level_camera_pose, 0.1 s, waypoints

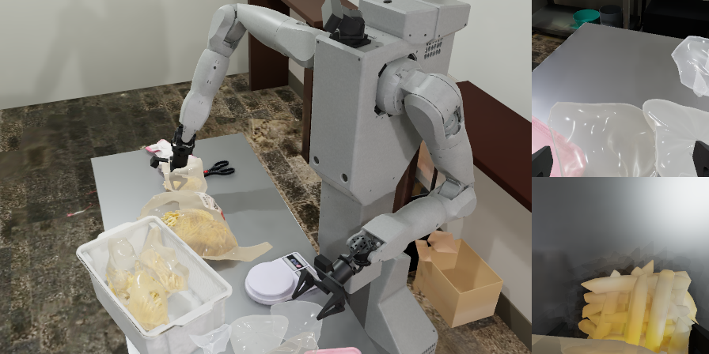R -343 1289 1834, -25 97 -4, -16 0 99, 69. L 107 1132 1071, -71 37 -60, -64 1 77, 89. Base. Head -42 63. Camera 1315, 0 56 83, 100 0 0
R414822709475597496484500599069 L527783518429537440436501577089 B500500500 E500500

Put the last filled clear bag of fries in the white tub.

R414822709475597496484500599066
